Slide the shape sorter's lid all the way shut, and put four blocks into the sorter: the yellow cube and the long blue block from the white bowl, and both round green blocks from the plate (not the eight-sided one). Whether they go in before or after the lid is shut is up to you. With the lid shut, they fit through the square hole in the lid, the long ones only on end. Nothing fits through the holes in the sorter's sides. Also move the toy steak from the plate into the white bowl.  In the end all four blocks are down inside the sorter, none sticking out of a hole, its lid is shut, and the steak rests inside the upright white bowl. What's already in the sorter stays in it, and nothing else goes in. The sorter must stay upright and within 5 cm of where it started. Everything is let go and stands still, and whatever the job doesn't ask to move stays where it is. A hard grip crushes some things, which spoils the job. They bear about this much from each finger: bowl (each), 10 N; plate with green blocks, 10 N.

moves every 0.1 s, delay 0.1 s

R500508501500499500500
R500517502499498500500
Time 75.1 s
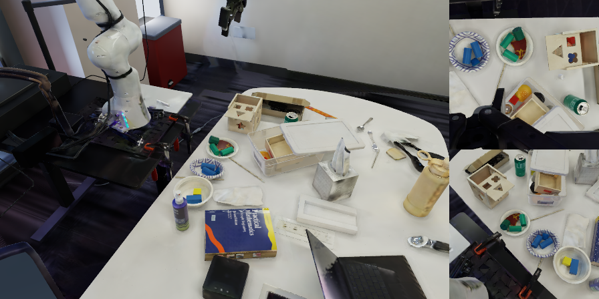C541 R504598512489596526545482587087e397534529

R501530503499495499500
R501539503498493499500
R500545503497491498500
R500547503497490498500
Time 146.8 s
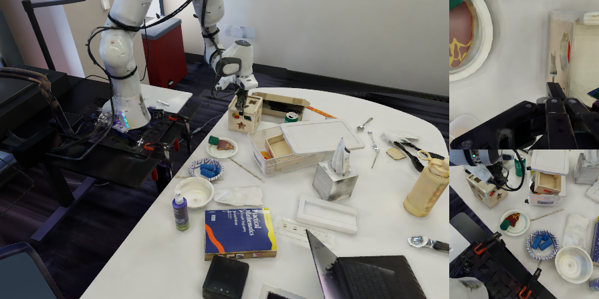C541 R519716562500600500532500595000e457558541

R495469493
R485474483
R475483472501502500500
R467499465502502500540
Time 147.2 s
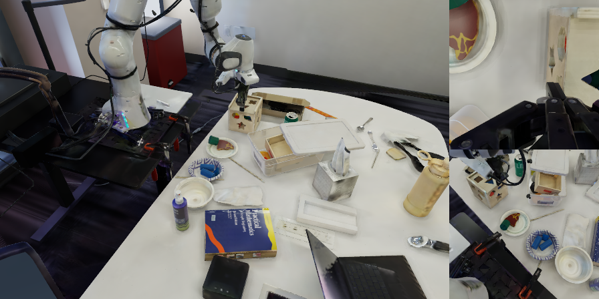C541 R519710560501600500532500595000e453554539

R465512462503502500540
R468521464503503499540
R471525467503503498540
R473529471503503498540
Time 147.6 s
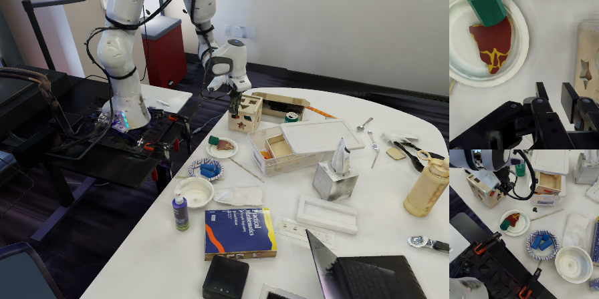C541 R510712549500600502535498594024e451552534

R475533474503502498540
R483527483503502498540
R486527485503502498531
R489526488502501498523
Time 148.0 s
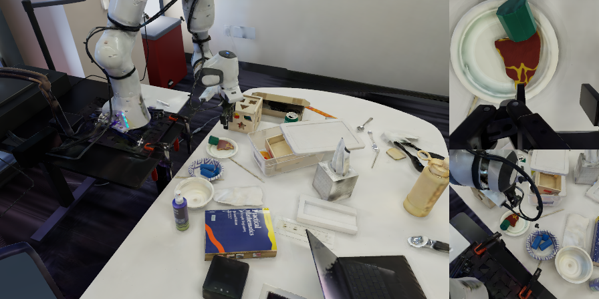C541 R503719541501600504537496593058e455554530

R489525488502501498514
R491521490502501499506
R493520492
R496519494
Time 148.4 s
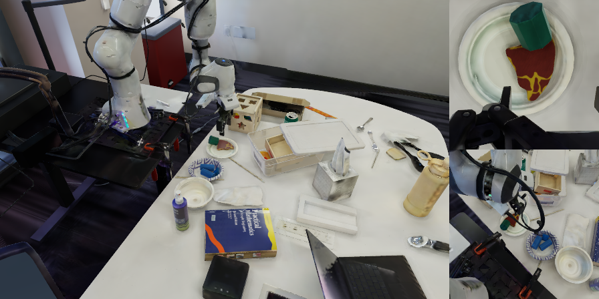C541 R500724538501600505538495592077e459558527

R497518496
R498517497
R499517497
R500517496
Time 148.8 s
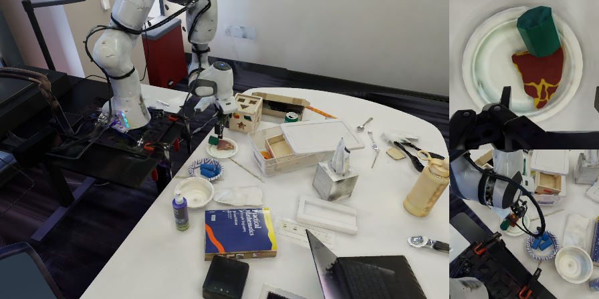C541 R498727537501600506538494592077e461561526

R500517495
R501515494
R502513494
R503510495
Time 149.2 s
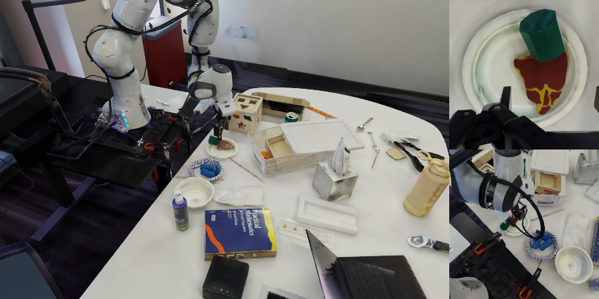C541 R497729536501600506539494592077e463563526

R503509496
R503508497
R502508497
R501507497
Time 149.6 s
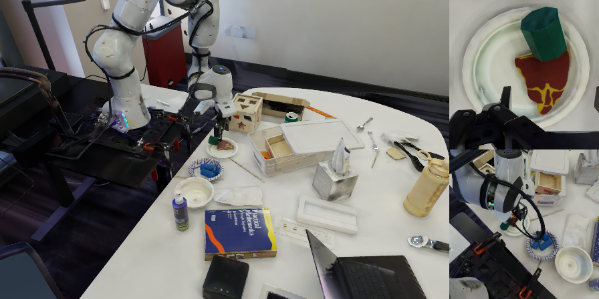C541 R498730536501600506539494592077e464564525

R501505498
R501503499
hold
hold
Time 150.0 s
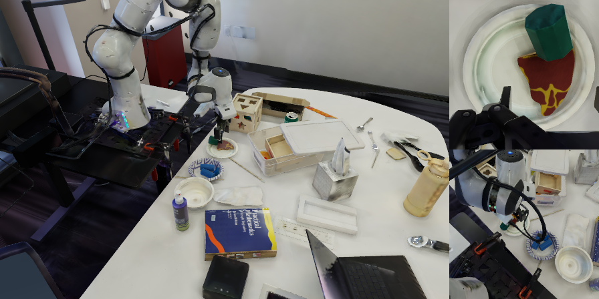C541 R498732535502600506538493592077e465565525

R500498501
R500498501
R499498501
R499498501
R499498501
R499498501
R499498501
R501511502502505499500
R502524503504510498500
R501533503504509498500
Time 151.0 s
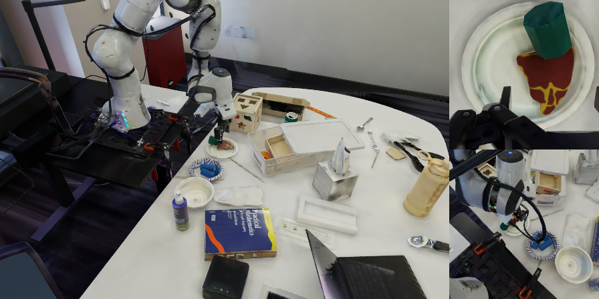C541 R498733535503600507540493592077e466567524

R500539502503506499500
R501537502502503500500
R503532503
R504522503
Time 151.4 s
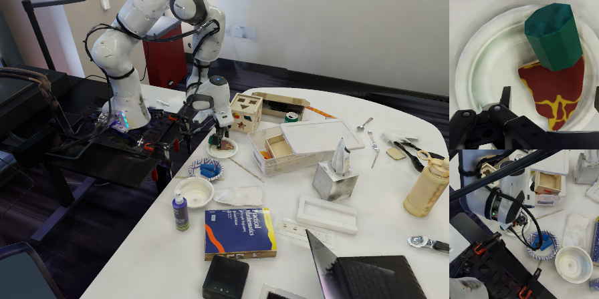C541 R497741535504600509544490589077e471574522

R504514502
R503508501
R503505501
R502504501
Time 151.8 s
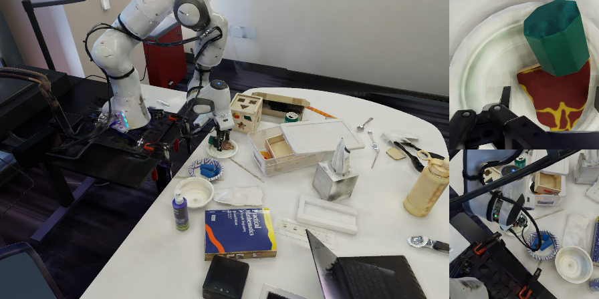C541 R498744536504599509544490589077e473578522

R501503501
hold
hold
R499500499500500500460
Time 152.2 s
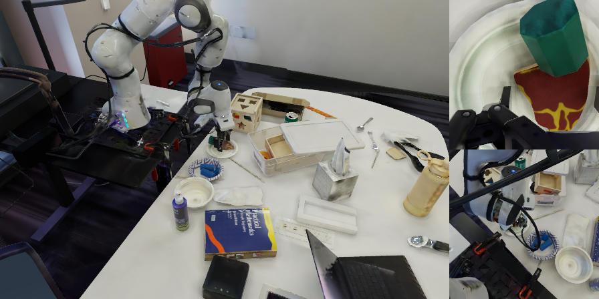C541 R499745536504599510545489588077e474579522

R499500499500500500460
R499500499500499500460
R499500500500499500460
R501495500499499500460
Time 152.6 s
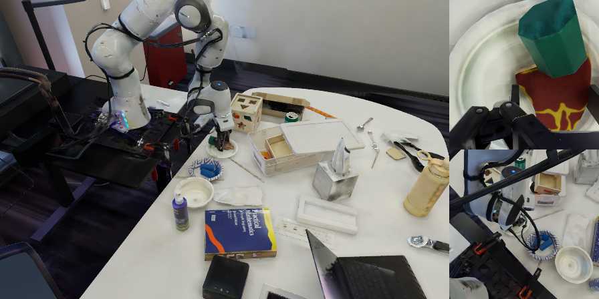C541 R499745536505599510546489588063e474579522

R502490500499499500460
R508482499499499500460
R514474499
R517463499
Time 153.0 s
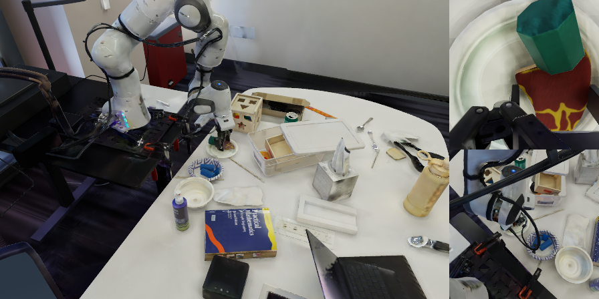C541 R500744536505599510545489588062e473578522

R516454499
R503448483
R488445467
R474453455498500503490
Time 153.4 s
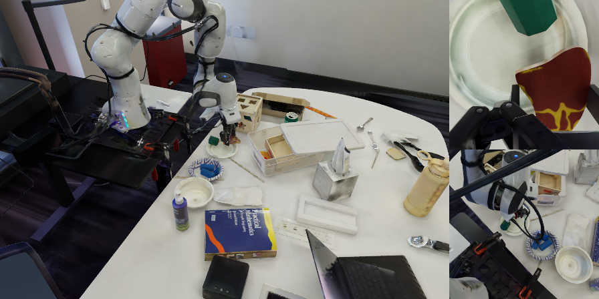C541 R506735535507599510545488588062e468570520

R468461451498499503490
R468469457498499503490
R469475460498498503490
R470478462498498503490
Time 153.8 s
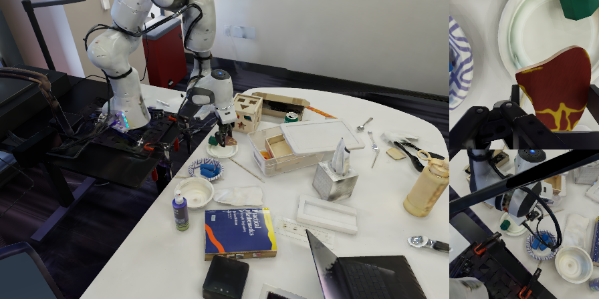C541 R501726520506599508547490588062e459561512

R472480462498498503490
R472481460498498503490
R472482457497498503490
R472483457497498503490
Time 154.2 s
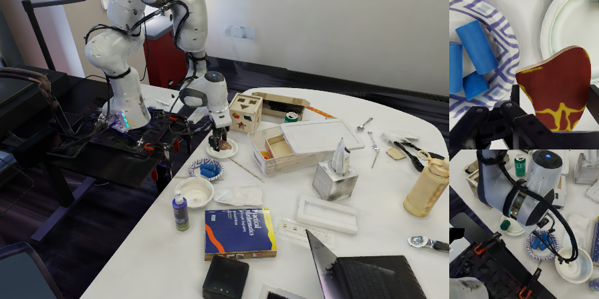C541 R494723508505600507547491588062e453557506

R472484457497498503490
R472485458498498503490
R473486459498498503490
R473487458498498503490
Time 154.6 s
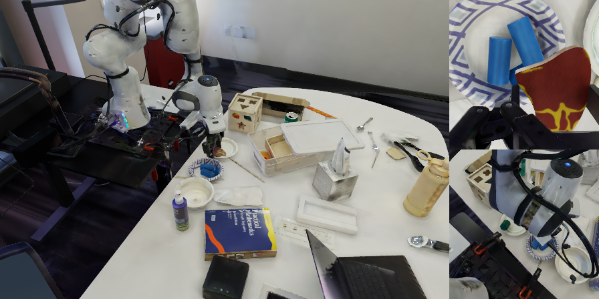C541 R488720495504600505546493588062e448555500

R472488458497498503490
R473488459497499503490
R473490459498499503490
R474491459498498503490
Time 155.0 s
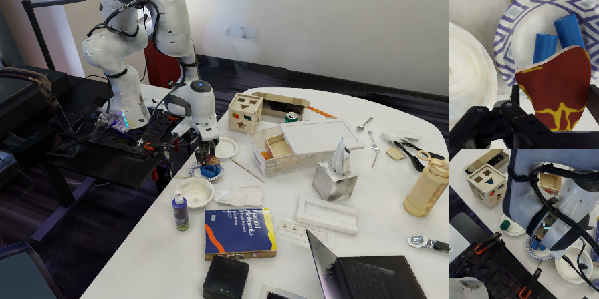C541 R482719482503600503547495588062e443554495

R475492458498498503490
R476494456498498503490
R477496456498498503490
R479498459498498502490
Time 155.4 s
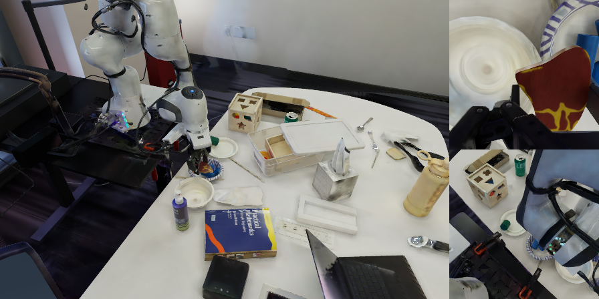C541 R475719470502600502547497588062e438553490

R484499470498498502490
R487505476499498503490
R489509482500498503490
R491512484500498503490
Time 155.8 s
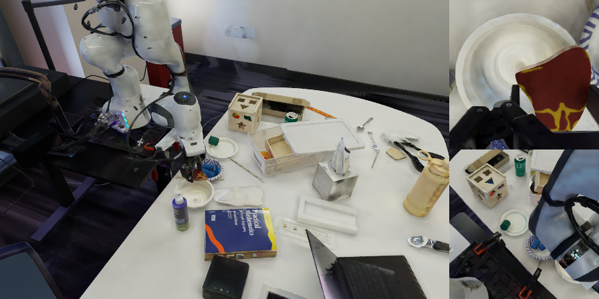C541 R471719460502600500547499588062e435554487

R491512484
R492511485
R493509487
R494507488
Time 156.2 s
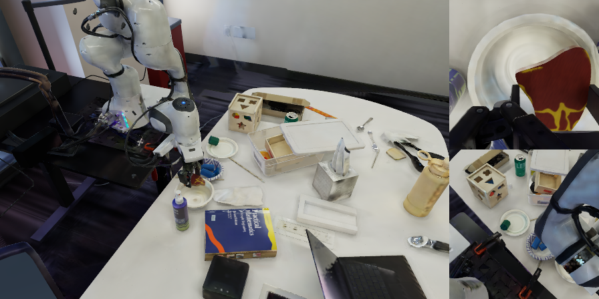C541 R469722456501600501547499588062e435556483

R494506489
R494506489
R494505490
R495504492
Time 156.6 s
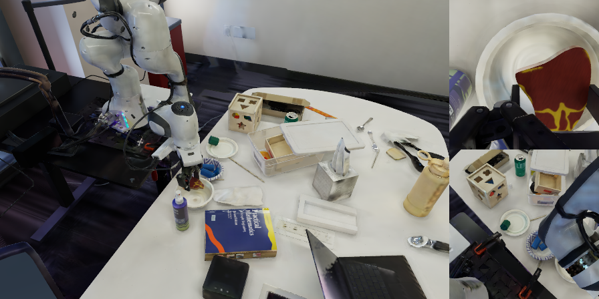C541 R468724454501600501547499589062e435558482

R497502494
R498501496
R498500496
R498499497
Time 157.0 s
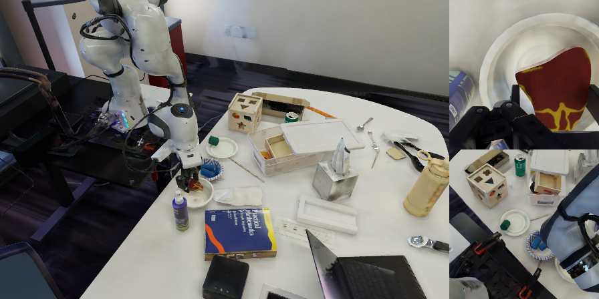C541 R468725453501600501547499589062e435559480

R498499497
R498499497
R498500498
hold
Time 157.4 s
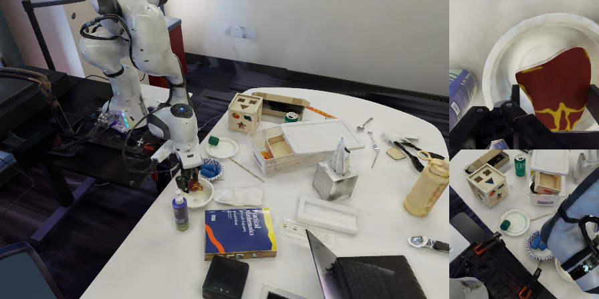C541 R467724452500600500545499589062e435559480

hold
hold
hold
R501510502
R502520502
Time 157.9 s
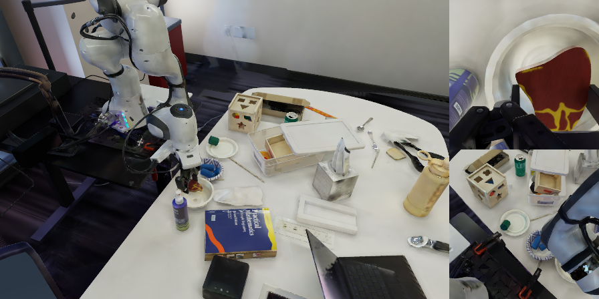C541 R467725452500600500545500589062e436559480

R502529502
R503535500
R504534499
R504531498
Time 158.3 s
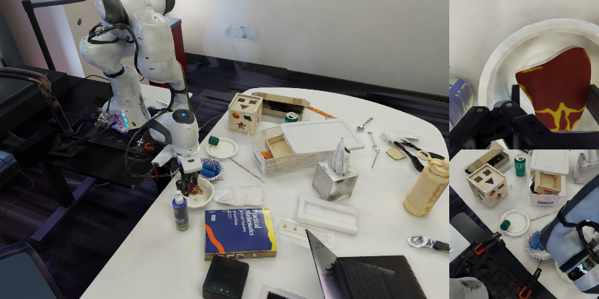C541 R466731453498600501545500589062e440564478

R504525498
R504519497
R504512497
R504506498
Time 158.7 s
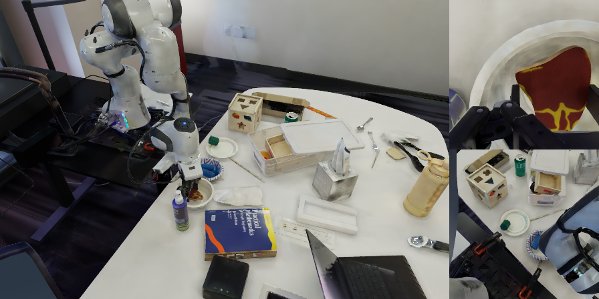C541 R466738453498600501544500590062e444570475

R504502498
R503500499
R503500499
R503500499
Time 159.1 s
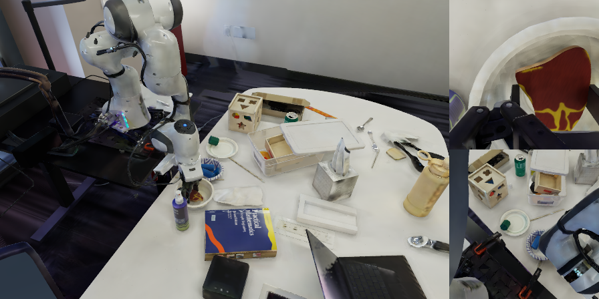C541 R467739453498600501544500590062e444572474

R502500500499501498514
R501500501499501499508
R499500501500501500508
R499500502
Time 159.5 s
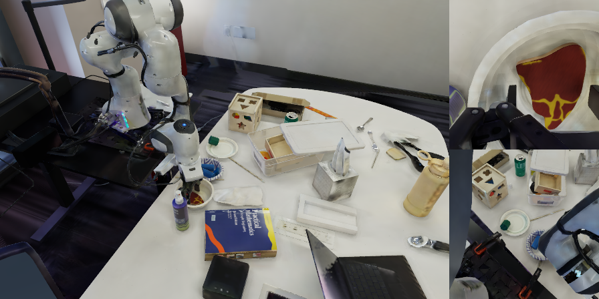C541 R468740452500600500545500589069e445572474

R499500502
R499499502
hold
hold
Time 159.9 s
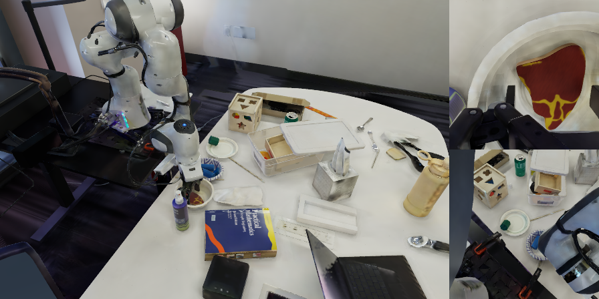C541 R467740452500600500546500589070e445572474

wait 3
R500490500
R500481500
R500463500
R499447501
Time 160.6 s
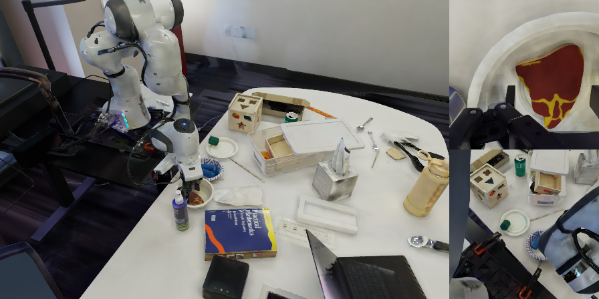C541 R468738452500600500546500589070e444570475

R497430501
R495420501
R492421500500499500517
R489427501500499501517
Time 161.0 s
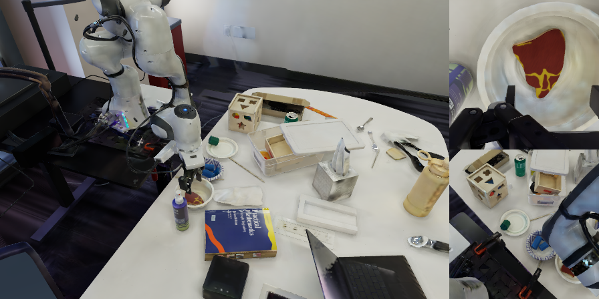C541 R470722452501600500547499588071e435558482

R488442502500498501514
R489455502500498501506
R490472502
R491484501
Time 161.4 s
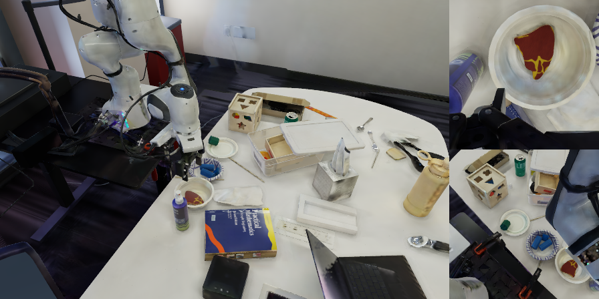C541 R469706452501600500547500588087e424546492

R492492500
R493496499
R494496498
R496496497
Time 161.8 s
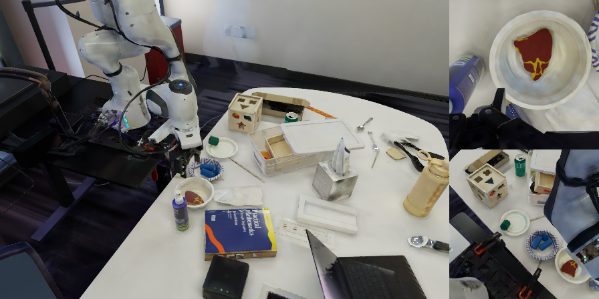C541 R468704453500600500547500588087e422544494

R498496497
R499497499
hold
hold
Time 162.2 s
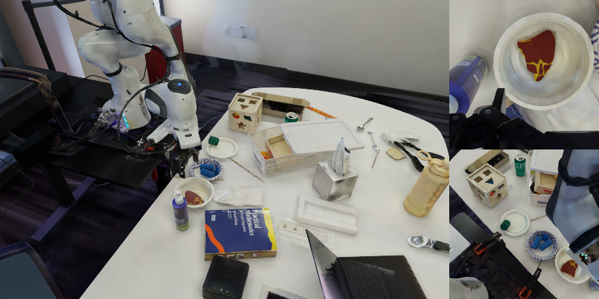C541 R467703452500600500546500589087e421544495

hold
hold
hold
hold
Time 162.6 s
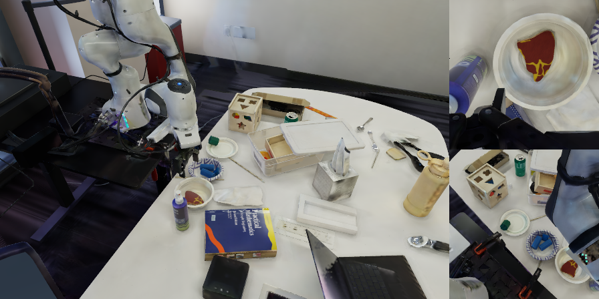C541 R467703453500600500545500589087e421544495

hold
hold
hold
hold
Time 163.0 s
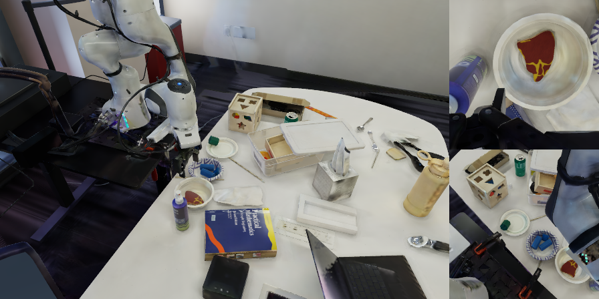C541 R467703453500600500545500589087e421544495

hold
hold
hold
hold
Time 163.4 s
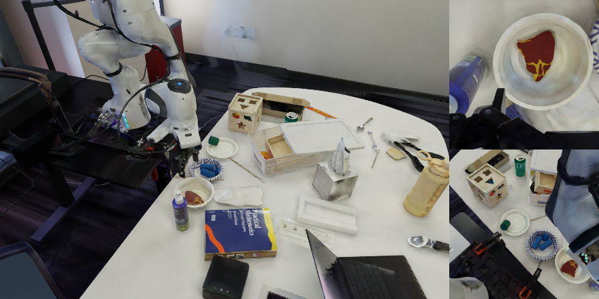C541 R467703453500600500545500589087e421544495

done
